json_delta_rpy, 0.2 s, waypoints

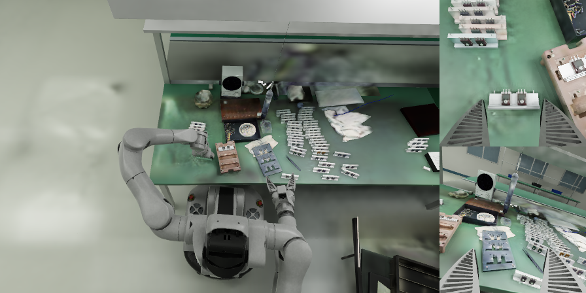R 365 -262 179, 93 -1 -37, 11 -95 30, 119. L 525 151 28, 26 -2 -97, -7 -100 0, 100. Camera -188 24 1378, 51 2 -86, 8 -100 2

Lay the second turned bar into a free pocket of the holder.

{"left": {"rotation": {"roll": -0.1, "pitch": 0.0, "yaw": -0.4}, "grip": 0.78}}
